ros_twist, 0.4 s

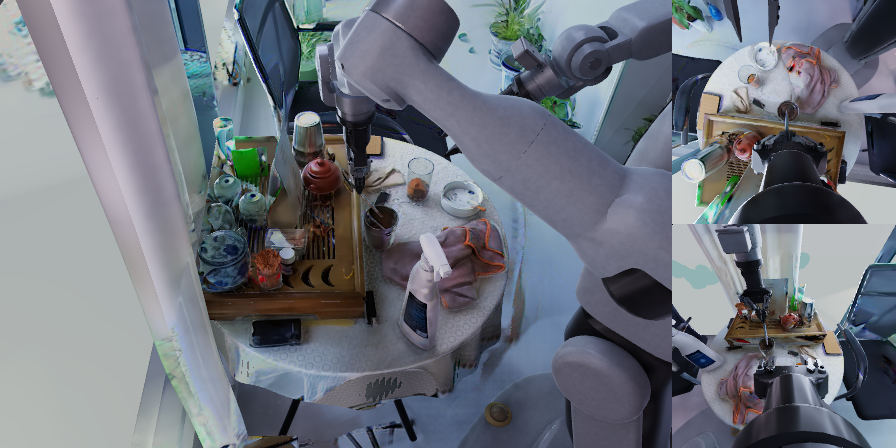R 461 -118 196, 52 47 -71, 67 -75 -1, 57. L 529 68 157, -3 -5 -100, -76 64 -1, 10. Camera -17 713 974, 46 -49 -74, -73 -69 0

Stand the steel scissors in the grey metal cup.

right_twist: {linear: {x: 0.000, y: 0.000, z: 0.000}, angular: {x: 0.00, y: 0.00, z: 0.00}}
right_gripper: {position: 0.057}
left_twist: {linear: {x: -0.011, y: -0.007, z: -0.067}, angular: {x: 0.01, y: 0.00, z: 0.00}}
left_gripper: {position: 0.000}
